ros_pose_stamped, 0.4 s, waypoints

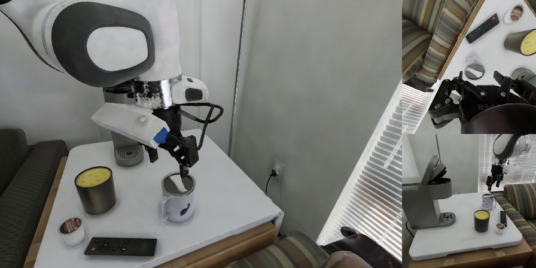R 675 -60 171, 11 0 -99, 1 100 0, 89. Camera 408 -302 442, 77 46 -45, 54 -84 5
pose: {position: {x: 0.6747, y: -0.0601, z: 0.1707}, orientation: {x: 0.006, y: 0.999, z: -0.002, w: 0.053}}
gripper: {position: 0.0886}

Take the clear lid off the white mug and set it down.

pose: {position: {x: 0.6760, y: -0.0595, z: 0.1019}, orientation: {x: 0.004, y: 0.999, z: -0.001, w: 0.051}}
